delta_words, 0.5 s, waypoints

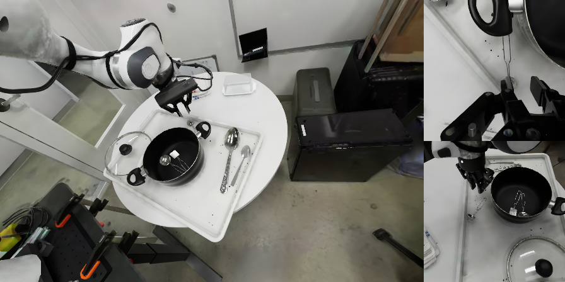R -243 454 485, -1 100 1, -90 -1 -44, 30. Camera 604, -22 80 56, 97 26 0

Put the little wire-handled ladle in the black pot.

R left 16 down 92 away 32 ccw 5 open 1
